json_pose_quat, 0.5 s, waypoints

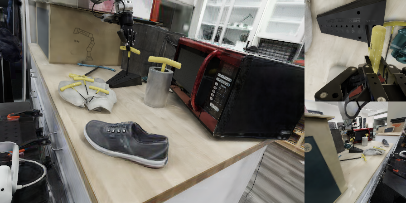R 645 182 184, 12 -32 -94, 94 35 0, 19. Camera 144 -657 307, 61 70 -38, 79 -59 18
{"arm": {"position": [0.645, 0.182, 0.184], "rotation": [0.143, 0.562, 0.808, -0.101], "gripper": 0.019}}

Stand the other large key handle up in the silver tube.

{"arm": {"position": [0.645, 0.183, 0.238], "gripper": 0.000}}
